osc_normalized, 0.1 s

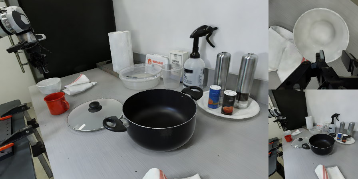R 346 368 133, 8 -16 -98, -55 81 -18, 37. Camera 257 -673 390, 51 74 -43, 79 -60 -10

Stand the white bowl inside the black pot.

[-0.031, 0.020, -0.018, -0.003, 0.002, 0.005, 0.18]
